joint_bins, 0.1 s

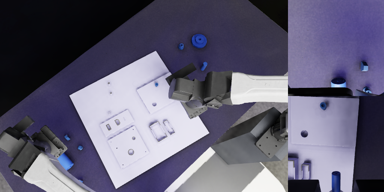R joints 37 101 76 -54 8 46, 265 -45 83, 24 0 -97, -18 -98 -4, 11. L joints 16 133 119 -58 4 13, 471 379 65, 32 1 -95, 3 -100 0, 59. Camera 236 198 880, 22 -20 -95, -68 -73 0

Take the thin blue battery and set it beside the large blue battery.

117 118 115 144 107 121 0 127 121 118 127 146 124 203
